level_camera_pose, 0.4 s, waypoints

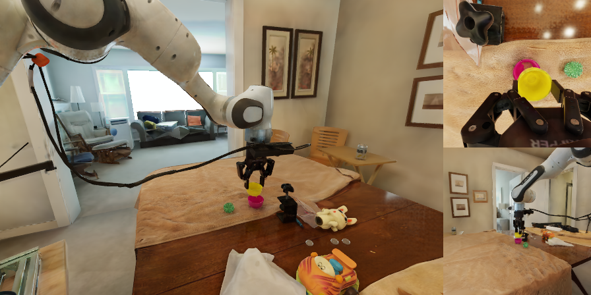R 114 309 608, -3 100 3, -95 -2 -30, 59. Camera 405, -1 26 97, 100 2 0
R528577402497600503405498470059

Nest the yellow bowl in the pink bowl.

R530580402500600500404500471020
